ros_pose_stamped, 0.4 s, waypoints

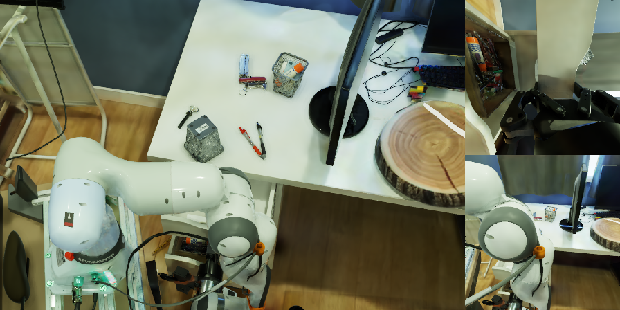R 301 120 -112, 30 95 2, -1 -1 100, 82. Camera 183 -659 1476, 12 55 -83, 98 -21 0
pose: {position: {x: 0.3010, y: 0.1199, z: -0.1119}, orientation: {x: 0.105, y: 0.693, z: 0.704, w: 0.113}}
gripper: {position: 0.0816}

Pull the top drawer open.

pose: {position: {x: 0.2881, y: 0.1010, z: -0.1117}, orientation: {x: 0.097, y: 0.701, z: 0.700, w: 0.097}}
gripper: {position: 0.0416}
